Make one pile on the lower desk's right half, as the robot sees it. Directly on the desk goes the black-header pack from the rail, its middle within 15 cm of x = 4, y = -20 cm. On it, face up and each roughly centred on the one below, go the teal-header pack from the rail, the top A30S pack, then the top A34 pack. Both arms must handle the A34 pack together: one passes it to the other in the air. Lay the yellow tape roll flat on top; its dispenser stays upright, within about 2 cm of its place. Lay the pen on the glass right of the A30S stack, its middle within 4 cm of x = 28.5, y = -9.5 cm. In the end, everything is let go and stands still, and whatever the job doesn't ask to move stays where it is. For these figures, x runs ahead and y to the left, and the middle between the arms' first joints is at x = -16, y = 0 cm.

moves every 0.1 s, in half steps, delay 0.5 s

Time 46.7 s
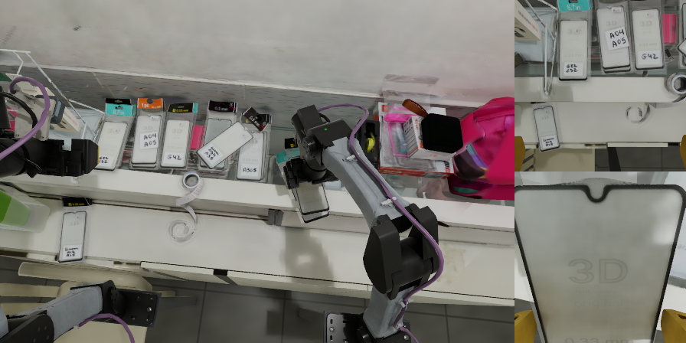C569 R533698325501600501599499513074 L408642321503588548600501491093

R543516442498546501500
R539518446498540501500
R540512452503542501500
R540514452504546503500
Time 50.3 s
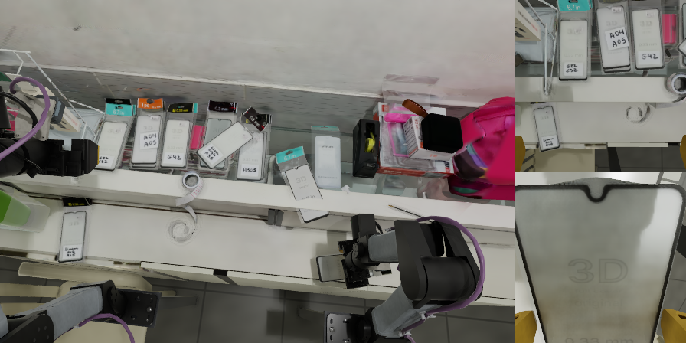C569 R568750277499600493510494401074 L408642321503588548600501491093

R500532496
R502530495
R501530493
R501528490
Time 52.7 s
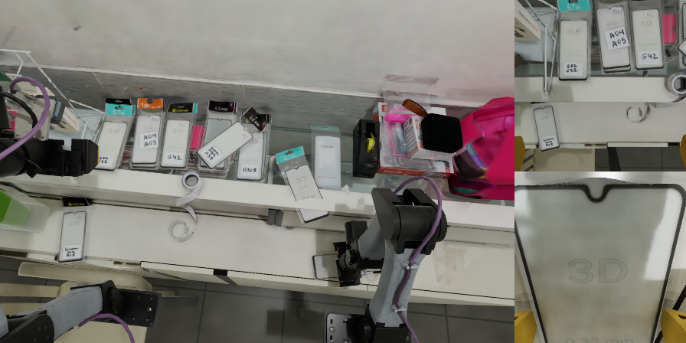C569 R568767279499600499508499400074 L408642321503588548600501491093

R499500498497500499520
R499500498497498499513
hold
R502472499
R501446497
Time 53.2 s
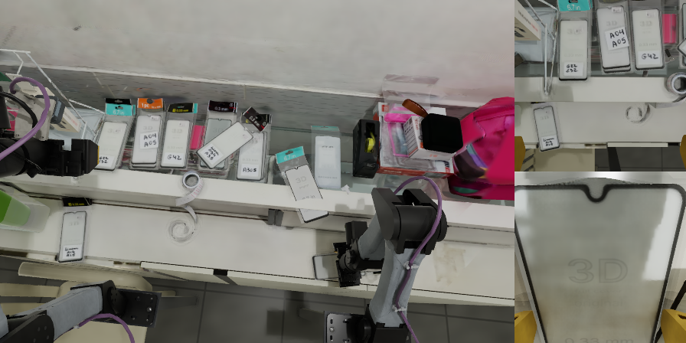C569 R568767278499600499508499400081 L408642321503588548600501491093

R502404503
R501378502
R500364488
R500364470488498500500
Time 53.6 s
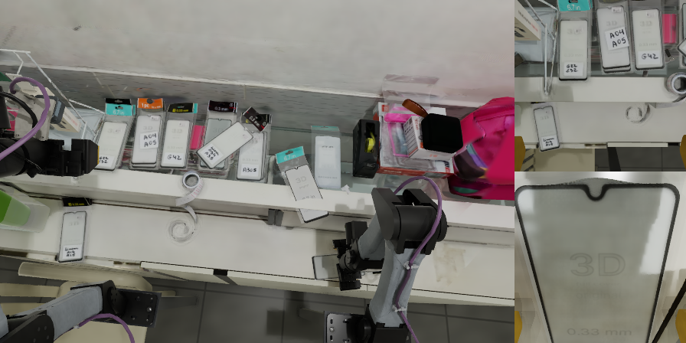C569 R568767278499600498508498400093 L408642321503588548600501491093

R499372457484490500500
R499376462481482499500
R499384469483468498500
R499390473486454499500
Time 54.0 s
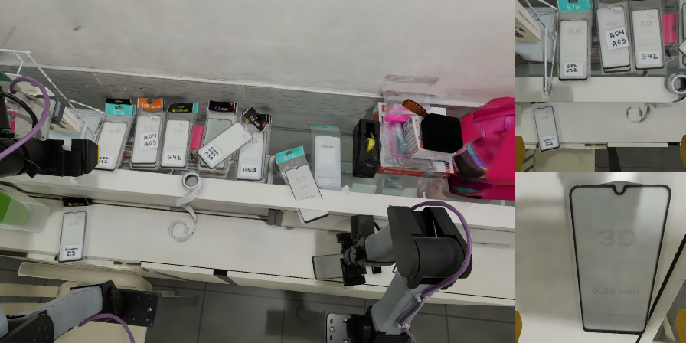C569 R568749283499600504508504400093 L408642321503588548600501491093

R501394472487446498500
R500394475488442500500
R499392482492440498500
R498392488495438498500
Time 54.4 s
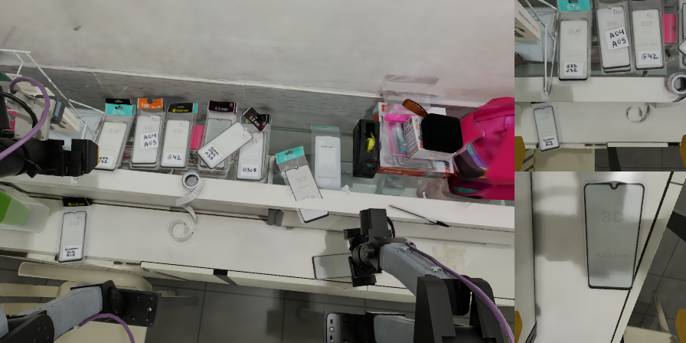C569 R568730281499600503512503401093 L408642321503588548600501491093

R493400492496438500500
R490406499496438500500
R482418508497436499500
R475426516500436500500
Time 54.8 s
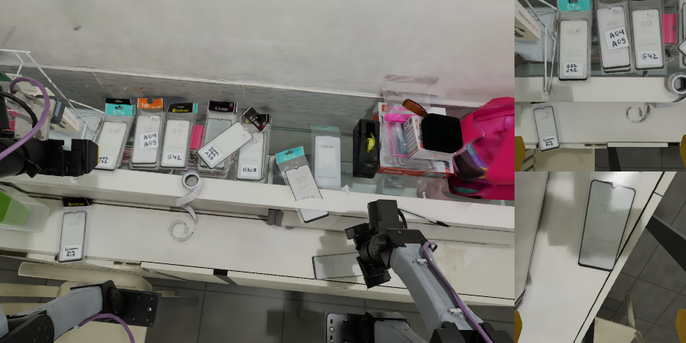C569 R568714280499600499536499407093 L408642321503588548600501491093

R470440528500436500500
R466450537497438499500
R459462550499438498500
R454470558502440499500
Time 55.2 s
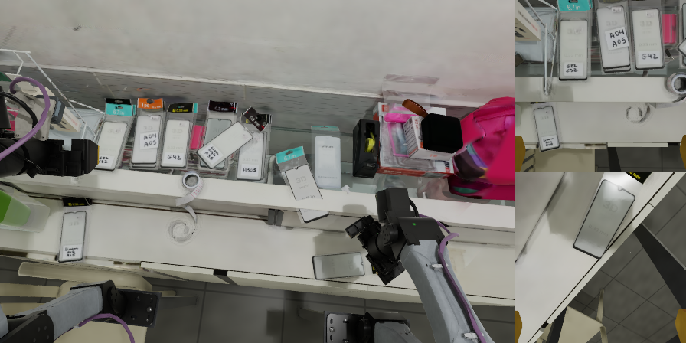C569 R567701281500600498559498419093 L408642321503588548600501491093

R450480567503442501500
R449486572504442500500
R462488555505456502500
R460488559507456501500
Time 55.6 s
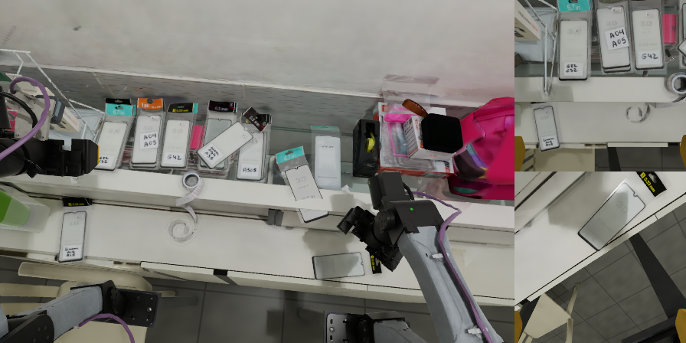C569 R561694287501600496580497440093 L408642321503588548600501491093

R456488568508454502500
R458488565508460502500
R456490566508458502500
R452490570508454502500
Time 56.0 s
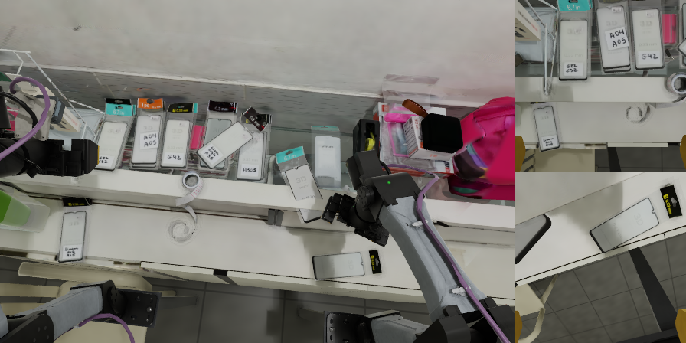C569 R554694296502600493593496462093 L408642321503588548600501491093

R457488563508460502500
R455490562508456502500
R453490563506454503500
R459488557506460503500
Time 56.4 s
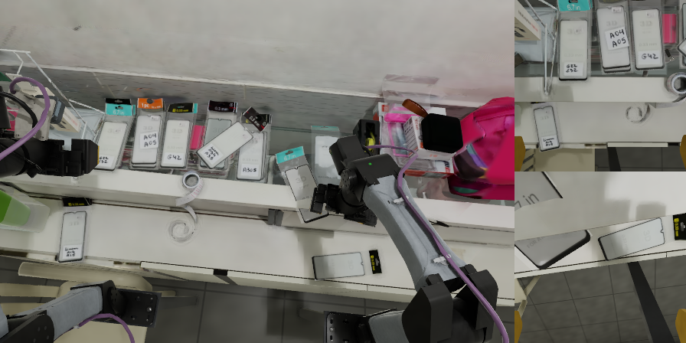C569 R549695303502600493597496477093 L408642321503588548600501491093

R456492557505456502500
R458494551503456501500
R459492550503460501500
R463502541503462501500
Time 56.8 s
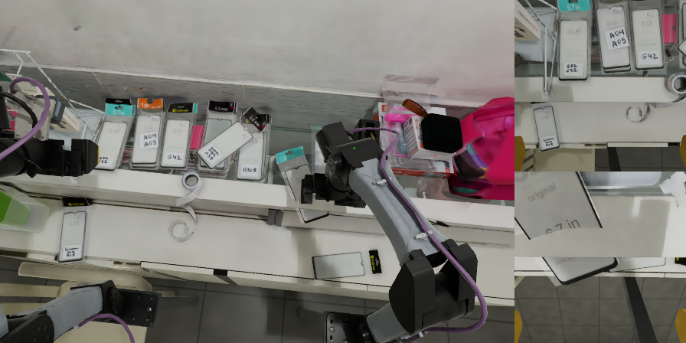C569 R542695313502600495600498497093 L408642321503588548600501491093

R473506529503466501500
R475508525503470501500
R479502523503476501500
R481502520505482502500
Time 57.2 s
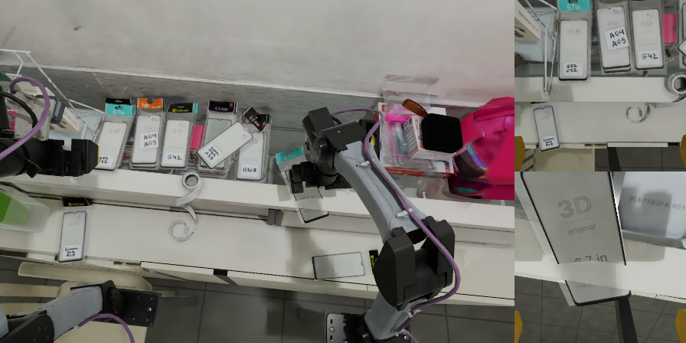C569 R536696322502600497599499515093 L408642321503588548600501491093

R484502516505488502500
R485506515505490502500
R485512515505492502500
R485516518505492502500
